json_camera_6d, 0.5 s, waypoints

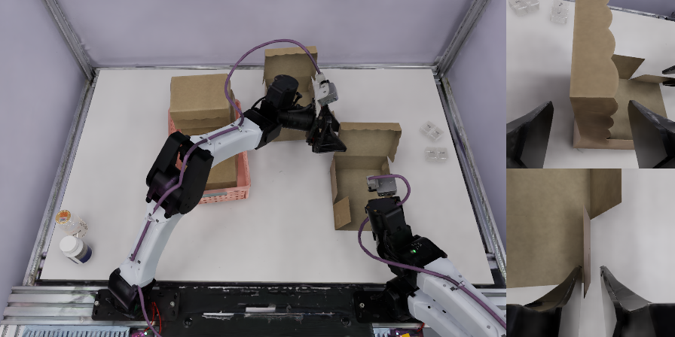R 335 124 964, 24 -38 89, 93 -17 -32, 18. L 218 -81 970, 98 14 10, -3 73 -69, 67. Camera 956, -2 -50 -87
{"right": {"position": [0.335, 0.124, 0.964], "rotation": [-0.272, -0.910, -0.314, 0.933, -0.169, -0.318], "gripper": 0.018}, "left": {"position": [0.218, -0.081, 0.970], "rotation": [0.172, -0.674, -0.719, -0.030, 0.726, -0.687], "gripper": 0.067}}

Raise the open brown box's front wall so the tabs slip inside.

{"right": {"position": [0.335, 0.124, 0.964], "rotation": [-0.272, -0.910, -0.312, 0.933, -0.170, -0.318], "gripper": 0.018}, "left": {"position": [0.218, -0.084, 0.970], "rotation": [0.177, -0.689, -0.703, -0.023, 0.711, -0.702], "gripper": 0.068}}
